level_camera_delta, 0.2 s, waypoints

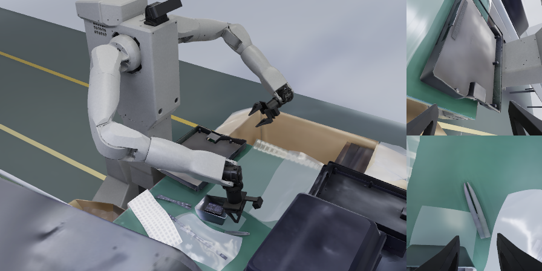R 132 1214 1215, 15 99 -5, -36 1 -93, 37. L 255 1172 1850, -79 40 -47, -54 -82 20, 70. Camera 1309, 0 56 83, 100 0 0

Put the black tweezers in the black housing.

R502504500500500500501 L500500500500500500501
